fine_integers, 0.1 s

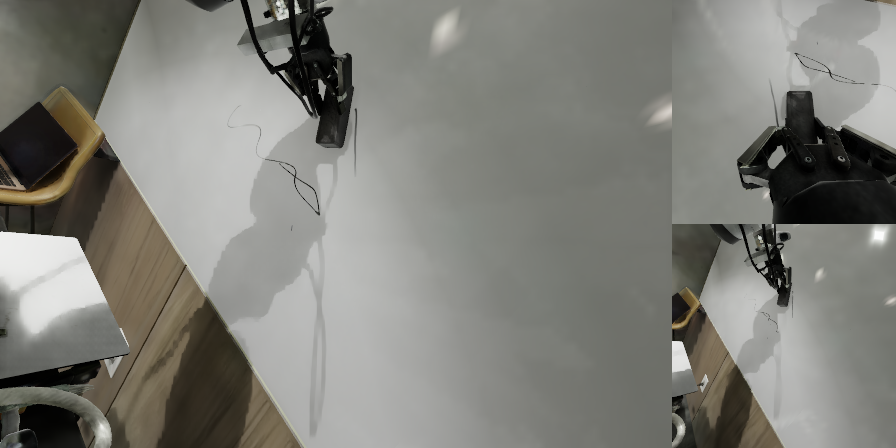R 648 -7 525, 76 -30 -57, 2 90 -44, 46. Camera 138 -455 501, 84 49 -24, 53 -66 53
64832,-690,52490,-2178,22196,-5319,4635

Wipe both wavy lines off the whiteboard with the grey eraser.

63988,-5033,51762,-2758,21865,-6444,590
